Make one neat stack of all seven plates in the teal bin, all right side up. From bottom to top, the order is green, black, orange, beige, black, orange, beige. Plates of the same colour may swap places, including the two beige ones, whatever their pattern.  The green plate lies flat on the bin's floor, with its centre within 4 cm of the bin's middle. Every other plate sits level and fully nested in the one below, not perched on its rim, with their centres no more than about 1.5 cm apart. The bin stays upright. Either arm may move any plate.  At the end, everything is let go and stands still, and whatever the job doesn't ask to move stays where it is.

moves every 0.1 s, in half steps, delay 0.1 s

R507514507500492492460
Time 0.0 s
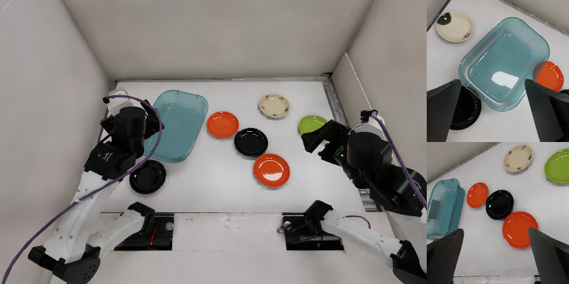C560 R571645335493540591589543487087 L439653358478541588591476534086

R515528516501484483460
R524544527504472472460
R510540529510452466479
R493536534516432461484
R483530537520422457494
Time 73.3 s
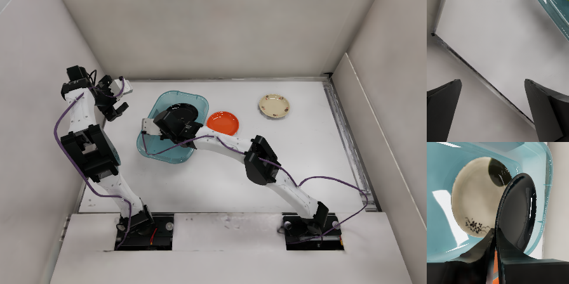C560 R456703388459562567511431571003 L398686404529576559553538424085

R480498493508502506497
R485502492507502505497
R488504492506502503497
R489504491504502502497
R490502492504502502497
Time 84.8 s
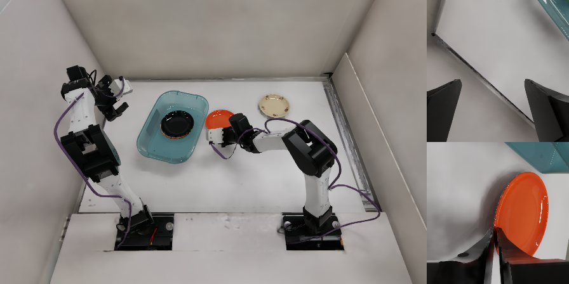C560 R506723390438563547494436577006 L398686404529576559553539424085

R521498481490500495495
R542486478490500495495
R561474475490502495495
R572458469490506495495
R577454465492508494496
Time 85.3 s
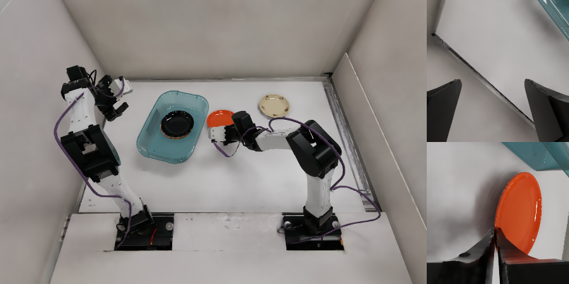C560 R509720390438563547494436577005 L398686404529576559553539424085

R555434469496508496496
R535410476500508497497
R518384481504510499497
R512362489506512497497
R492360497508514500497
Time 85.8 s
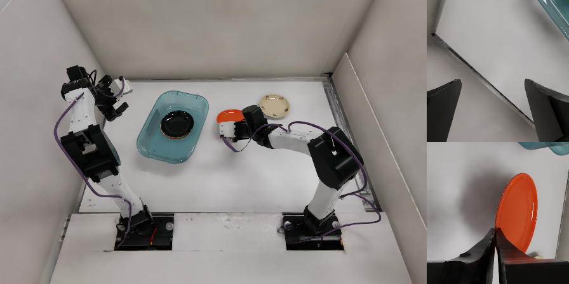C560 R518708387442566548496439579004 L398686404529576559553539424085

R475370496508514500497
R451410488506514500497
R436444486503516497497
R431462490503518497497
R424482496503520497497
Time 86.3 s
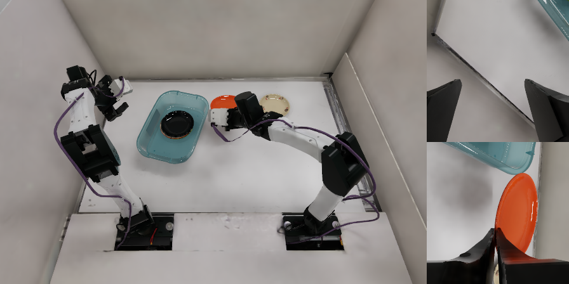C560 R507688387443562554499434575004 L398686404529576559553539424085

R423494502502520496497
R422494503503522497497
R445488504503518500497
R443484503507520502497
R440484503507520502497
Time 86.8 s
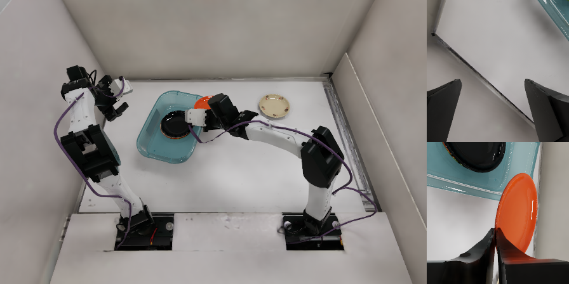C560 R492689387447564556501435576004 L398686404529576559553539424085

R422482506508520500497
R436486501507516502497
R439490499506516500497
R443490500506518500497
R426484505507520502497
